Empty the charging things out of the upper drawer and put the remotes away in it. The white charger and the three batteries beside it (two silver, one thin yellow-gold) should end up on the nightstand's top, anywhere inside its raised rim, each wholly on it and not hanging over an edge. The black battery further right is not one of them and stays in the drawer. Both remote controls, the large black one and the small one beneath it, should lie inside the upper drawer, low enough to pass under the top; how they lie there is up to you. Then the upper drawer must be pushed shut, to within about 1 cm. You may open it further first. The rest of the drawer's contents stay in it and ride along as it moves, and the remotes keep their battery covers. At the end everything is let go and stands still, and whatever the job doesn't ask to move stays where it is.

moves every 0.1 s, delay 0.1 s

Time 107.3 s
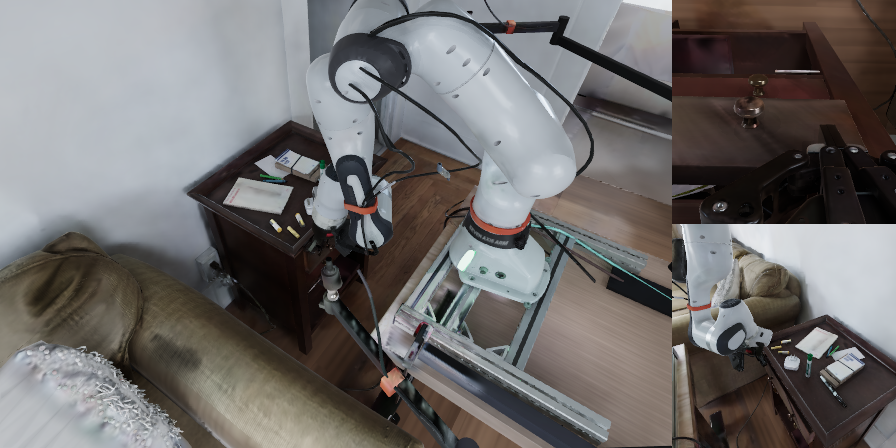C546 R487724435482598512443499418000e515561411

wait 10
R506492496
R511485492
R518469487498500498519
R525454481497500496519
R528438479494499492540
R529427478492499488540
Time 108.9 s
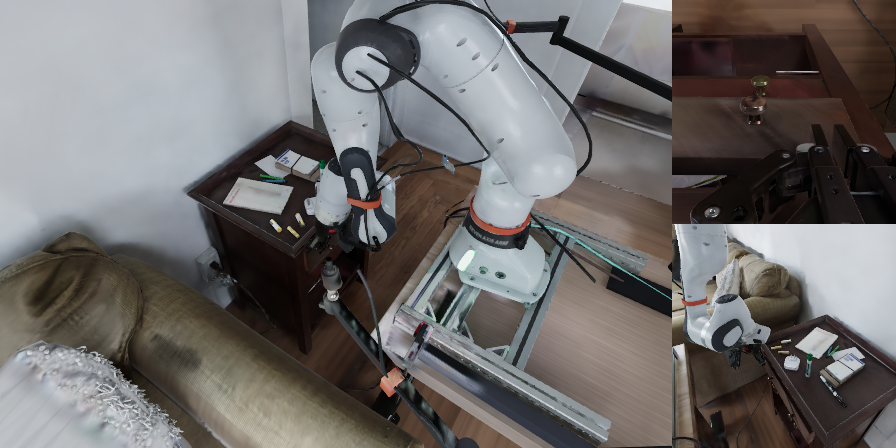C546 R490716433484598511442500419022e521552411

R525427480491498488540
R522431484491498490540
R520446490493498493540
R519462494495497494533
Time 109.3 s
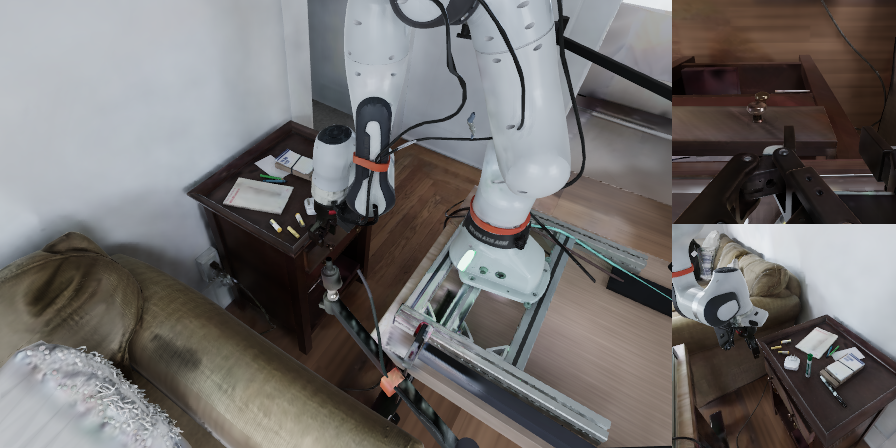C546 R493699429494600504441499419056e537536413

R516477495497497496527
R513487494498497496517
R510494494498497497507
R507497495499497498500
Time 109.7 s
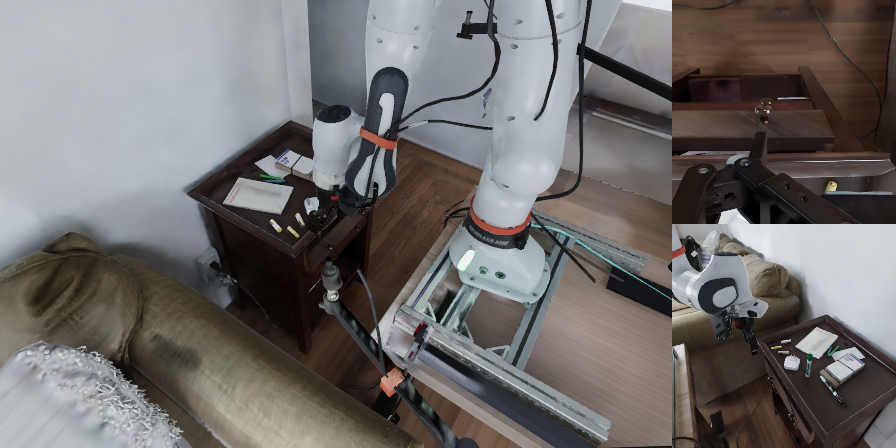C546 R496691428498600501441499419088e549528415

R506499496
R505499497
R505499497
R505499497
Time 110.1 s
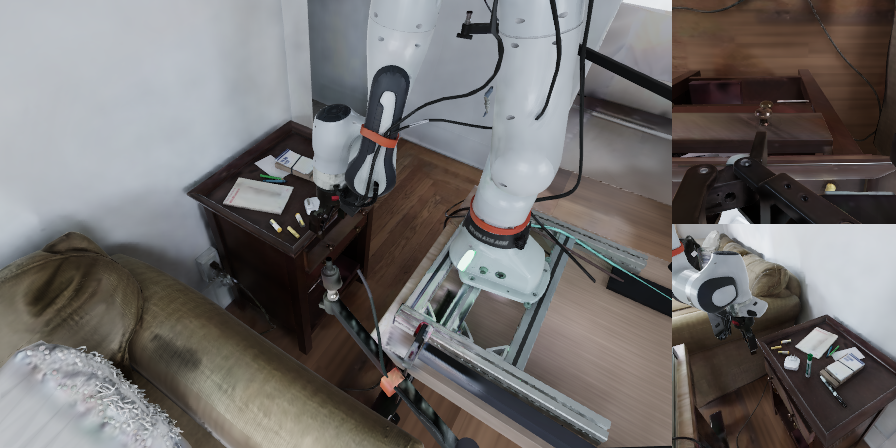C546 R497691428498600500442499419088e550528415

R504499497
R503499499
R502499500
hold
